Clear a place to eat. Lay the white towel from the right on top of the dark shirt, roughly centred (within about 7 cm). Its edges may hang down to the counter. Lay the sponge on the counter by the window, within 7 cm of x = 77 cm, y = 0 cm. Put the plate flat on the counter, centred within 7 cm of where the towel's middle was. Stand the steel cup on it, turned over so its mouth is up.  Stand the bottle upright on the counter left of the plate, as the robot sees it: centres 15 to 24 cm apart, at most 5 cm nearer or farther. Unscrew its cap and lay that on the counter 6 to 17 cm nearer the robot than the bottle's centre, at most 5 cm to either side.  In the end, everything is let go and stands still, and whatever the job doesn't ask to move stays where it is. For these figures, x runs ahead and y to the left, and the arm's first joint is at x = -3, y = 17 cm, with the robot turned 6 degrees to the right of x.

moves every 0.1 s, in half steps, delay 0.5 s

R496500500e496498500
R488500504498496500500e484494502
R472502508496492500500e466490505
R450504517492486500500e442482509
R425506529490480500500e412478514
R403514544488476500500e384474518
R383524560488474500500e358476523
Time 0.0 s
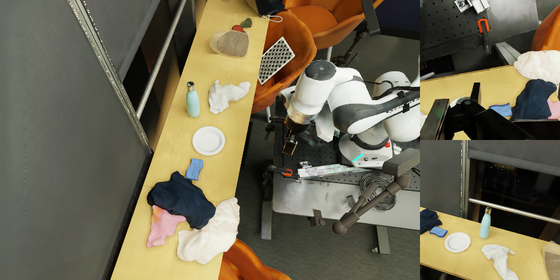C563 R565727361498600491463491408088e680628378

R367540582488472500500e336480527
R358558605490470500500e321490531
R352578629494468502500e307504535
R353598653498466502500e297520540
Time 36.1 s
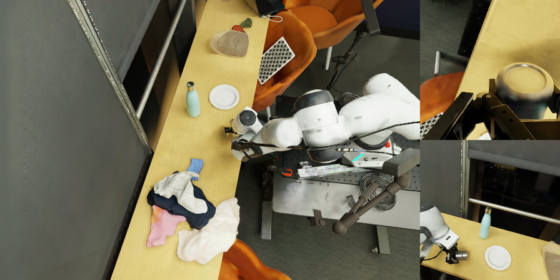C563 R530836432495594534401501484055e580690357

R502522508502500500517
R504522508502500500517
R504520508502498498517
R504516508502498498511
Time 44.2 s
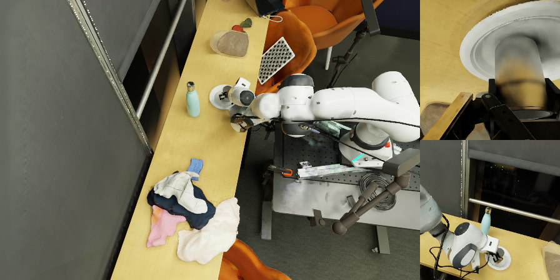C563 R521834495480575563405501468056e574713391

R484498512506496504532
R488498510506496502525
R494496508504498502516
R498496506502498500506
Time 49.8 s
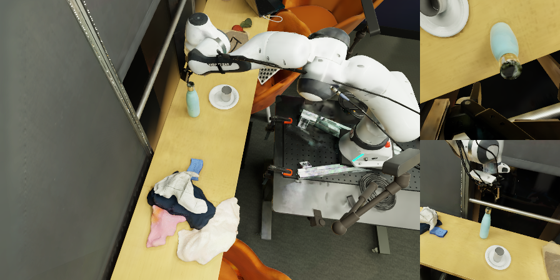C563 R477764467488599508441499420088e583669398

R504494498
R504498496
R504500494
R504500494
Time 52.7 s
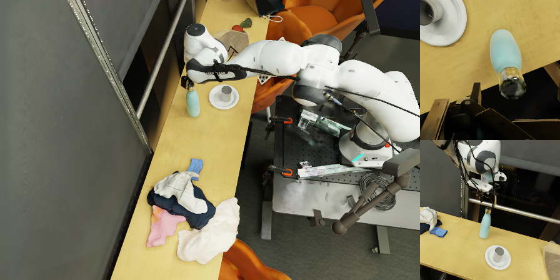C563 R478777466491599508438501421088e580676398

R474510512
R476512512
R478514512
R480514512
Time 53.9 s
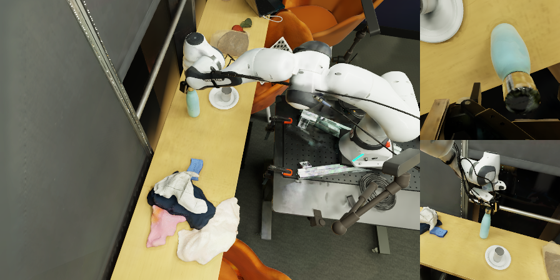C563 R474788469488599509439500421088e578686402

R506500498
R506500498
R506500498
R506500498
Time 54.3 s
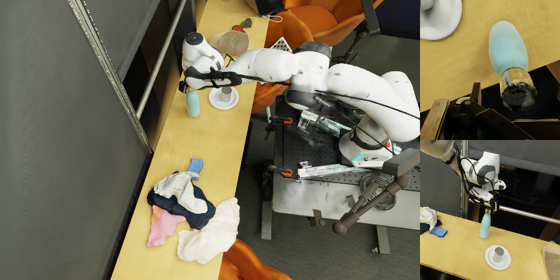C563 R473787469488599510439500421088e578686402

R506500498498500498460
R506498498498500498460
R506498498498500498460
R504498498498500498460
R504498496498500498460
R504498496498500498460
R502496498500500500460
R500496498500500500462
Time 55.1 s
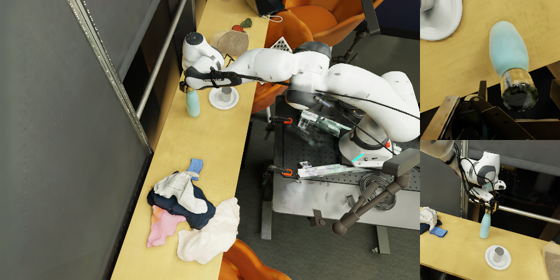C563 R473787469488599510439500421070e578686402

R500496498500500500462
R500496498500500500462
R500496498
R500496498
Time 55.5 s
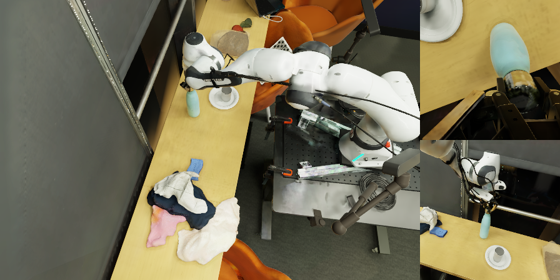C563 R474787469489599509439500421037e578686402

R500496498
R500496498
R500482498
R500468498
R510438494500504500490
R522412490500510500490
R560418473502528500490
R591434456502544498490
R621462440502558498490
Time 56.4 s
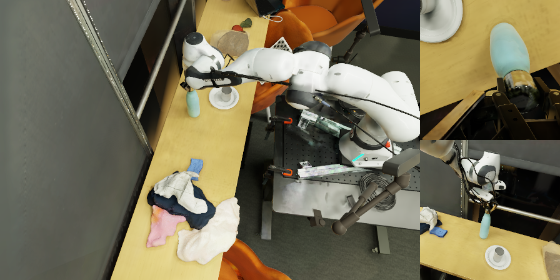C563 R474787468489599509439500421037e578685402

R633484432504566500490
R633500430504572502490
R629506430506576504490
R613506436506574506490
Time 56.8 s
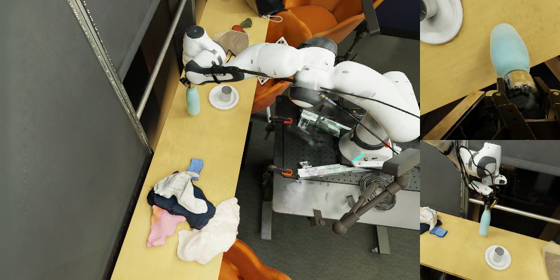C563 R476778467489599508433499425037e580678399

R597504444506572506490
R567498463506558508490
R542492481506544508490
R516486502506526510490
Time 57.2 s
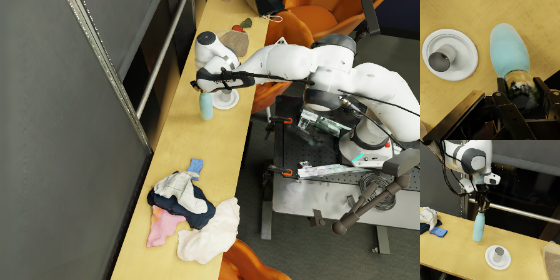C563 R493776456496599511413502450037e585664386

R498480514506514510490
R488478520508508510490
R482476522508504510490
R480476520508502510490
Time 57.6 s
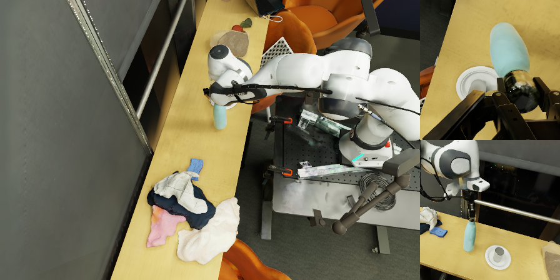C563 R509780445502599512402504481037e590657375

R478478520508502508490
R482482516506500506490
R488488510
R492494506
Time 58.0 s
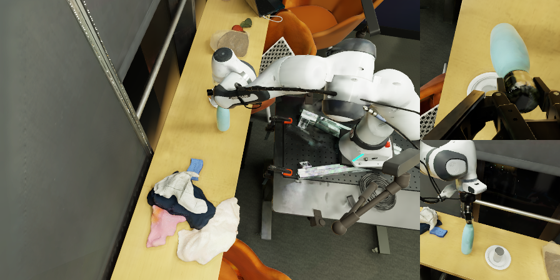C563 R512781444502599511401504489037e591655373

R496498502
hold
hold
hold
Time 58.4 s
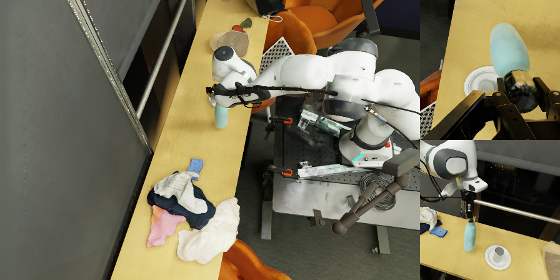C563 R510778446499599514400501490037e592655373

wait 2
R500514502
R500528502
R500542502
R500556504
R498558506
R498554508
R496544508
R494538506
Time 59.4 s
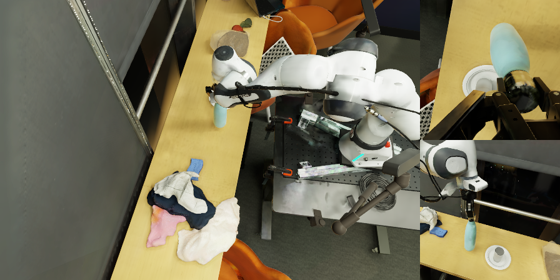C563 R509778446499599515400500490037e592655373

R492528506
R490522504
R490518506
R490516506
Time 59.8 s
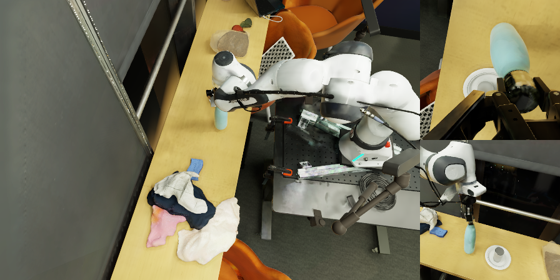C563 R510784445500599515400501490037e590657373

R490516506498492502490
R490516506498484502490
R492514506498462502490
R494512504498442502490
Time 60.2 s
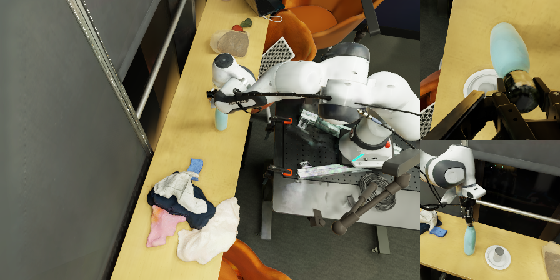C563 R511786445500599516400502491037e589659373

R496510502498422500490
R500504498496410500490
R508502492494402500490
R514502490494398498490
R518502488496396498490
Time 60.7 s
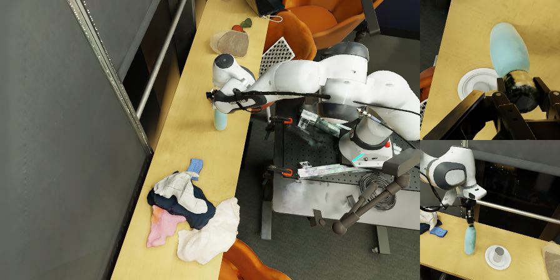C563 R509787446498599516402501480037e589659374

R520502486498394498490
R520502484498394498490
R522502486498394496490
R522502486500394496490
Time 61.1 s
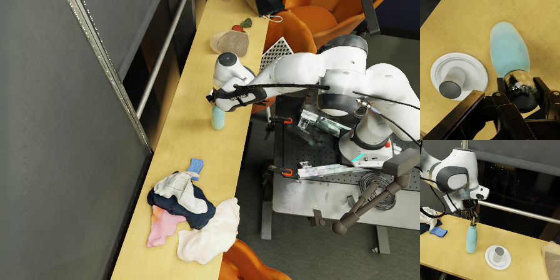C563 R507787448491599514419501441037e589657380

R520502488500394498490
R520502486498400498490
R520502486498406496490
R520504486498428496490
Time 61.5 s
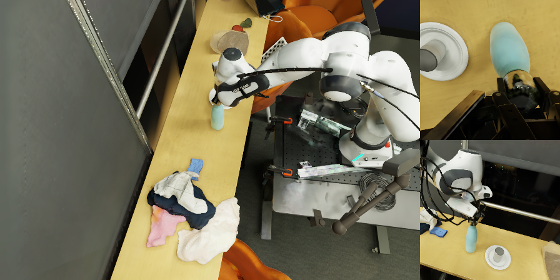C563 R506787447486599507459500409037e592654389

R518504484496444494490
R516504484496466494490
R516504486496478494490
R516492486496488494490
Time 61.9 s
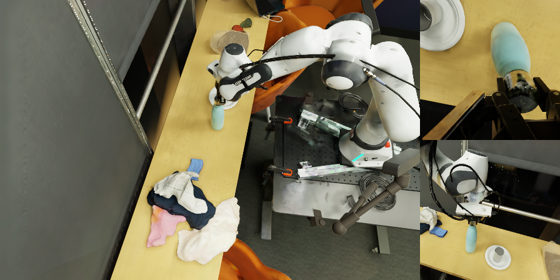C563 R507787447484599500508502400037e594652396

R516478486496492494490
R516450488494494494490
R518424488494494494490
R522424488494496494490
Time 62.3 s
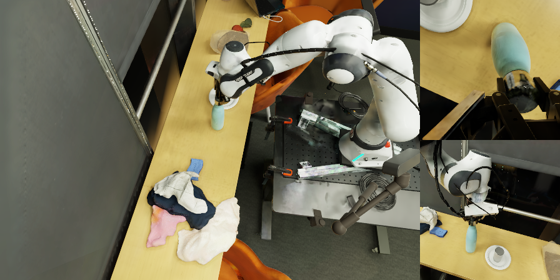C563 R507787447484599497532503405037e595651400

R524434488496498492490
R528464486496500492490
R530490485498500490490
R532508485498500490490
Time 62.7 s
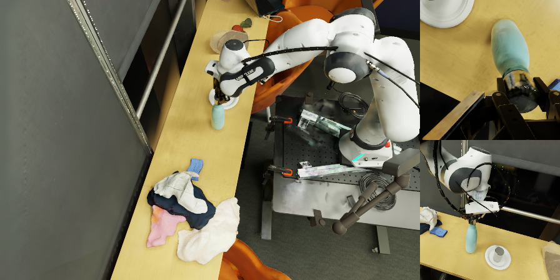C563 R506784447484599497535503407037e597650399

R532516485498500490490
R530516485498500490490
R528514486498500490490
R524512488500500492490
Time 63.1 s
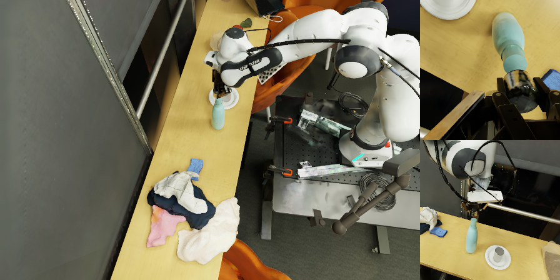C563 R505772447482598495537502407037e602645399

R516506492
R508500496
R504496498
R500496500
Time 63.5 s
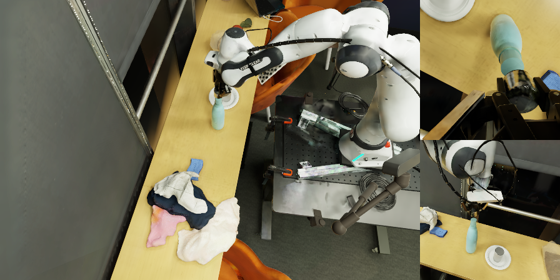C563 R507773447484599495537501407037e602645399

hold
hold
hold
hold
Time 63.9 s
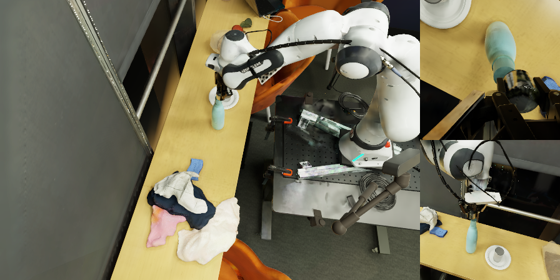C563 R509774445487599495537500407037e602645398

hold
R508502500500506500490
R518502500500512500490
R546506499502528502490
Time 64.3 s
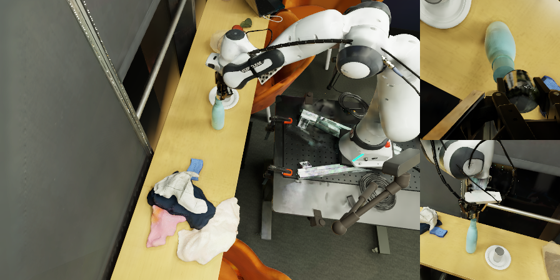C563 R509774445487599495537500407037e603644398

R568508499504544504490
R586522496506562506490
R598532490506576506490
R592554486506584508490
R580568485504588508490
R558590485504590508490
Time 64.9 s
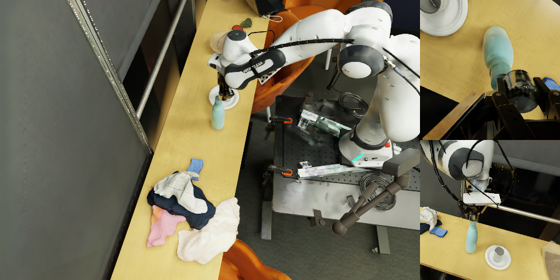C563 R513775446488599496529499404037e604643397

R538606491504590506490
R514628500506588506490
R498644506506586504490
R488658506506584504490
